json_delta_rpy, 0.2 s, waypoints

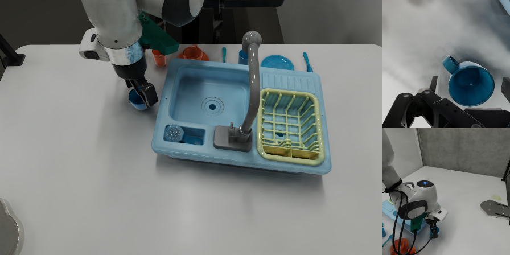R 483 -153 37, -1 0 -100, 77 64 -1, 86. Camera 867 -19 590, -46 0 -89, 1 100 0

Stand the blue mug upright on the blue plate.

{"arm": {"position": {"x": 3.2, "y": -1.3, "z": -5.7}, "rotation": {"roll": 0.1, "pitch": -0.4, "yaw": -0.2}, "grip": 0.98}}
